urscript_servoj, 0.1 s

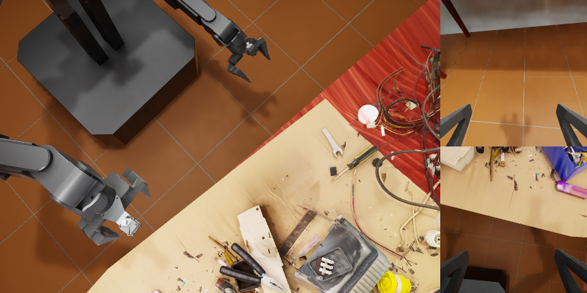R joints -92 45 80 -79 -83 -26 74, 717 -299 139, 48 5 -87, 12 -99 1, 99. L joints 5 -8 0 87 0 1 -34, 603 270 -223, 84 10 -53, 3 -99 -13, 99. Torso joints 180. Base. Camera 856 -175 886, -14 14 -98, 72 69 0
servoj([-1.6000, 0.7880, 1.3950, -1.3786, -1.4472, -0.4577, 1.2885]) # right
rq_move(1) # right
servoj([0.0877, -0.1347, 0.0038, 1.5113, 0.0015, 0.0195, -0.6018]) # left
rq_move(2) # left
set_torso([0.180])
set_base([0.000, 0.000, 0.0000])

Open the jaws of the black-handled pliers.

rq_move(2) # right
set_base([0.010, 0.000, 0.0096])
